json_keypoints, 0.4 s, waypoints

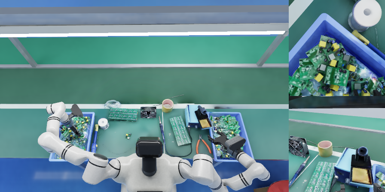R 237 -409 199, 75 33 -57, 41 -91 1, 62. L 282 490 102, -6 -7 -100, -77 -63 10, 33. Camera -149 9 1279, 53 2 -85, 1 -100 -1
{"right": {"points": [146.7, -448.7, 267.6, 220.2, -371.4, 199.1, 253.7, -446.3, 199.7]}, "left": {"points": [290.0, 499.0, 221.8, 261.7, 473.1, 104.9, 302.7, 507.0, 99.7]}}

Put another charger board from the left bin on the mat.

{"left": {"points": [289.5, 499.1, 212.6, 273.2, 483.9, 94.2, 288.5, 496.6, 92.2]}}
